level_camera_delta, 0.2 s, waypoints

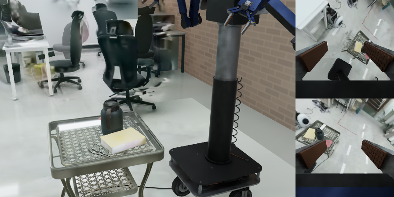R -15 128 2280, -71 65 -28, -60 -34 73, 75. L 372 177 1360, -54 82 -18, -73 -35 59, 75. Base. Camera 887, 0 34 94, 100 0 0

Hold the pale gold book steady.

R500500500500500500500 L500500500 B510501502
